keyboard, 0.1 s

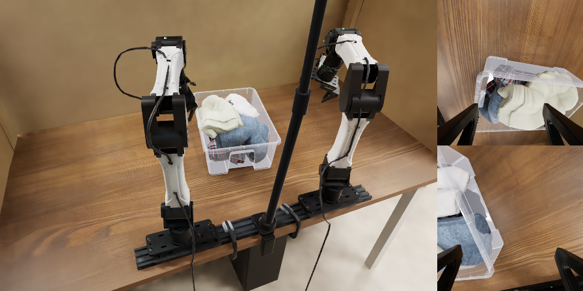R 335 614 1007, -26 94 23, 92 31 -24, 94. L -110 583 850, 9 97 21, -43 -16 89, 64. Camera 867, 0 65 76, 100 0 0

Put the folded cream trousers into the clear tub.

L> a26 s11 q6 z17
